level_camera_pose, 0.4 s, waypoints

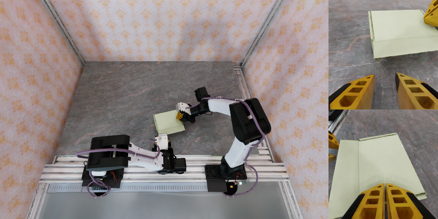R 81 798 394, -79 61 -6, -7 1 100, 0. L -8 819 259, -2 58 81, 99 -7 8, 31. Camera 851, 0 87 49, 100 0 0
R520699349421561494493501600000 L498705315498558581599493508031

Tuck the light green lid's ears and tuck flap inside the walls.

R520699348421561494493501600000 L496703315494556582600500508033
